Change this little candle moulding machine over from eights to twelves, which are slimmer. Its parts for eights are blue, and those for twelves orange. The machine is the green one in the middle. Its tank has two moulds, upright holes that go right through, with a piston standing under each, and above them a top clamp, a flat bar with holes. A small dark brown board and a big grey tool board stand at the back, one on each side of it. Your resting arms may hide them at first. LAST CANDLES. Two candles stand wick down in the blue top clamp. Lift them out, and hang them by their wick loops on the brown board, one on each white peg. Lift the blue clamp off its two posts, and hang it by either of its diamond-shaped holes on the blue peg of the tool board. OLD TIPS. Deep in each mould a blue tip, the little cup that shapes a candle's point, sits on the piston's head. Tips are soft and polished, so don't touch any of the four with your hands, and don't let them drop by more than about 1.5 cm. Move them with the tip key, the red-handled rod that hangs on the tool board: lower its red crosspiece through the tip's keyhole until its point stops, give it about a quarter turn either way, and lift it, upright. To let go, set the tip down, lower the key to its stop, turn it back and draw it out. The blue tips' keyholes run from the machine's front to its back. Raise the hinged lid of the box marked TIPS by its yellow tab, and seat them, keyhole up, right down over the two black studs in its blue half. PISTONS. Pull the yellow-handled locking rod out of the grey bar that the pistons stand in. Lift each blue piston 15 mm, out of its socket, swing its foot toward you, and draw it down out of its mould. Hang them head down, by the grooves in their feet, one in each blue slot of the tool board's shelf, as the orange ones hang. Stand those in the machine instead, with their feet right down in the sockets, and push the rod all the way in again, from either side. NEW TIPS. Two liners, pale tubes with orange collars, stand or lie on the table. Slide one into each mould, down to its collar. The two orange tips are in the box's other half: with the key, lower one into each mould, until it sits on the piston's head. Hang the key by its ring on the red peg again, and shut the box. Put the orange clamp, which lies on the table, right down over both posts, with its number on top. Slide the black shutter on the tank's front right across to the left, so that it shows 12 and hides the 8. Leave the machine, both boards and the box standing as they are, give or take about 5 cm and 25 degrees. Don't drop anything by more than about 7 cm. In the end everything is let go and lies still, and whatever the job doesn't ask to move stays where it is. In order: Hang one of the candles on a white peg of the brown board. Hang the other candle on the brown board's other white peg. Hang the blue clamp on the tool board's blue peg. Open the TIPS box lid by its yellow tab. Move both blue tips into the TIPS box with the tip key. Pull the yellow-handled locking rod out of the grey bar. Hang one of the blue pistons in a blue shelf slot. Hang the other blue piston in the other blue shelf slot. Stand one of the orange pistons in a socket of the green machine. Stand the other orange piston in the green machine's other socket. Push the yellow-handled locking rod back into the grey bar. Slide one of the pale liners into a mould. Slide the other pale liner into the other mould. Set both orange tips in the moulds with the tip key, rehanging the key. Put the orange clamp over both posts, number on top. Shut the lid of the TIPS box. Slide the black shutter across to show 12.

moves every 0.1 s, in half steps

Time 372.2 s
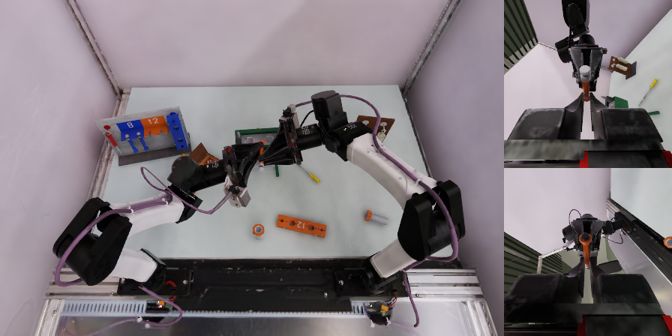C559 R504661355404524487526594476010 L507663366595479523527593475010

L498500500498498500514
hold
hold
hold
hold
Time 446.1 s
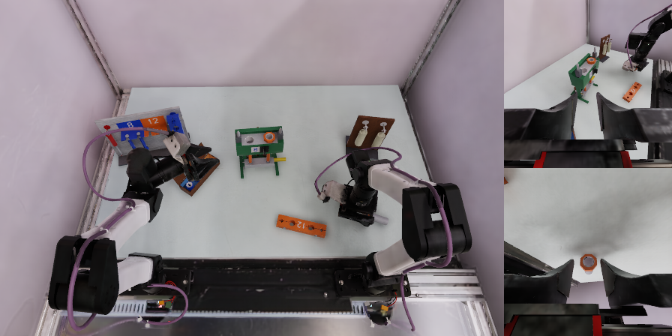C559 R587733347507600498530500595056 L473682374584501554554500416039

R501502504
hold
hold
hold
hold
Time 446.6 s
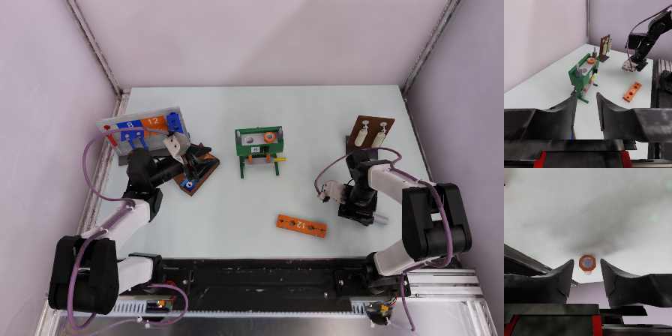C559 R587734347507600499530499595056 L473682374584501554554500416039

R500498500500500500460
R500498500500500500460
R500498500500500500460
R500498500500500500468
R500498500500500500467
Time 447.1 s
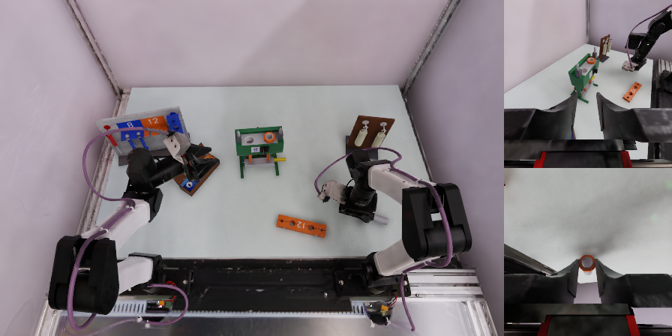C559 R587734347507600499530499595034 L473682374584501554554500416039

R500498500500500500468
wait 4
R502486500
R502472500
R502460502
R499448506
R498442512
R500442510
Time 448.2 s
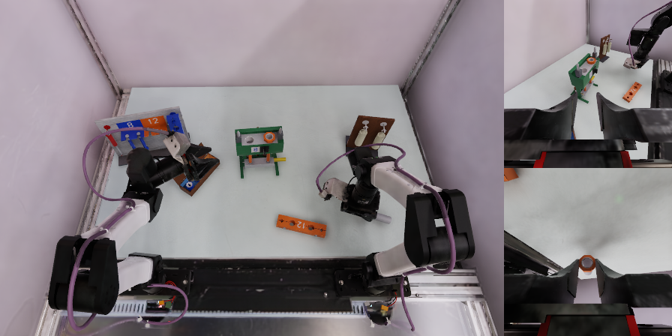C559 R587728346507600499530499595034 L473682374584501554554500416039

R499456506
R499470504
R499482506
R499486508
R500486512
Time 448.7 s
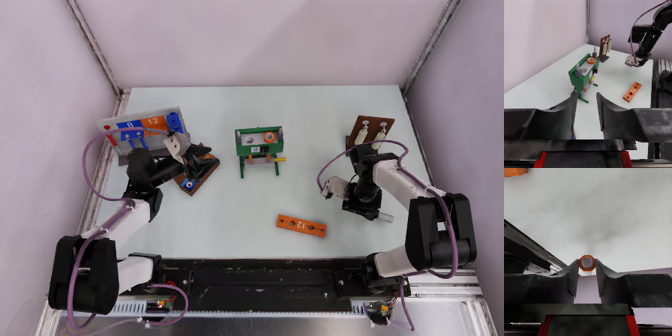C559 R587725345507600497530501595034 L473682374584501554554500416039

R498486514
R498488512
R499492508
R501496504
hold
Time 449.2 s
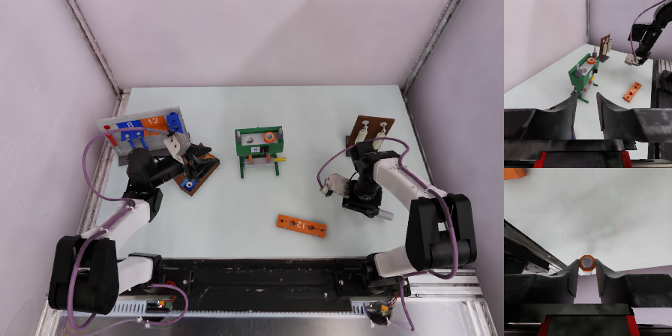C559 R587724347507600499530499595034 L473682374584501554554500416039

hold
hold
R466474517508504515490
R432448534516508528490
R402424549524512541490
R380416550526514549490
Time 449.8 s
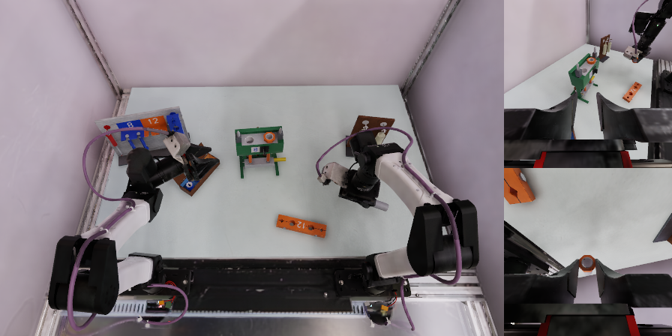C559 R581715354498600510532492594034 L473682374584501554554500416039

R371418542520514554490
R370422536517516556490
R370422538517516556490
R368420540519516558490
R365414547521516558490
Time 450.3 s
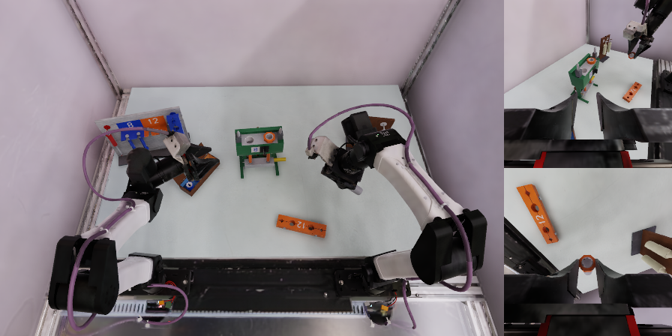C559 R563701361475594523540489591034 L473682374584501554554500416039

R363410555523516559490
R362404563527516561490
R362400565528516563490
R360398567530516562490
R361392569530514562490
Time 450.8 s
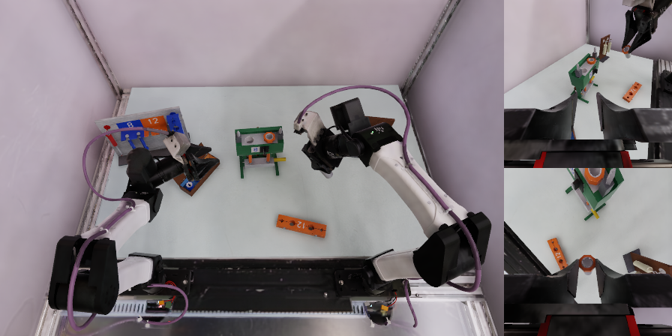C559 R541685370451578540553489584034 L473682374584501554554500416039

R391416557524510549490
R392414561524510551490
R386414564524510551490
R378416565526510553490
R377416567528510552490
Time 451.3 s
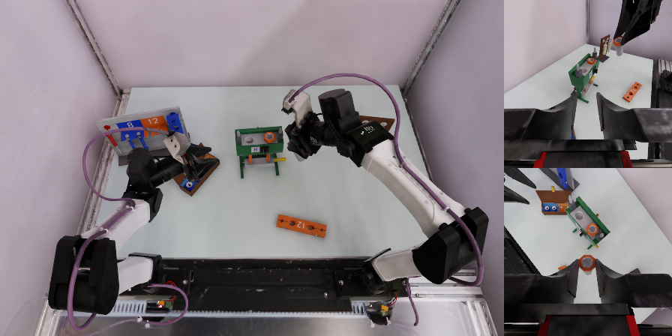C559 R524672377438559551559493580034 L473682374584501554554500416039

R394424564528510548490
R399432566529512548490
R397440566530514550490
R406448559527512546490
R405468557527512544490
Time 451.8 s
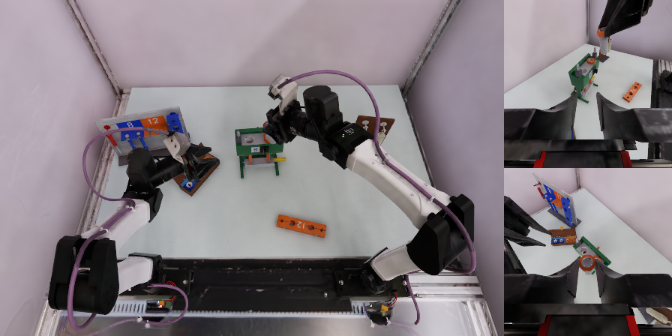C559 R508663386430536561565496576034 L473682374584501554554500416039

R413486556523512543490
R422496548522512539490
R439510536517508532490
R459514524514506526490
R470514519513504520490
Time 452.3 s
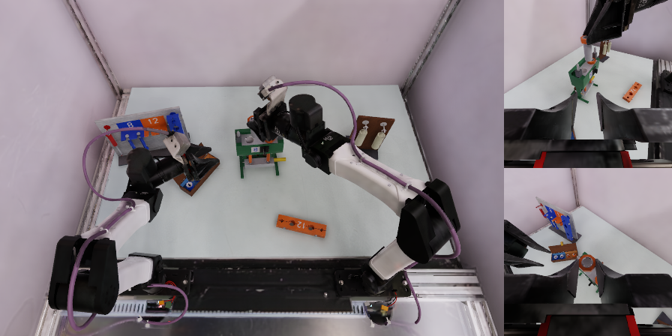C559 R499666392429523567568500573034 L473682374584501554554500416039

R476510514511504517490
R477514509508502515490
R479518505506500511490
R480522503506500511490
R480526503503500510490
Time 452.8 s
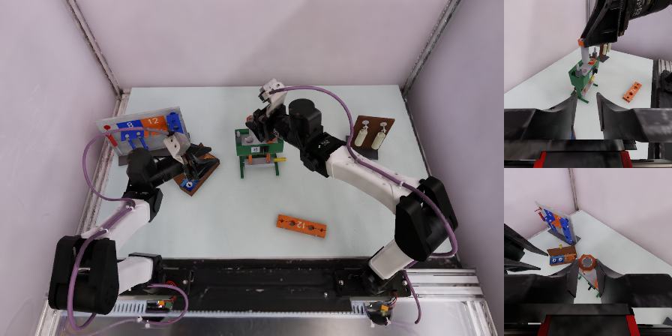C559 R499668393429519568569500572034 L473682374584501554554500416039

R482528501503500510490
R482530501503500508490
R482524499503500508490
R482516501503498508490
R482512501503498510490
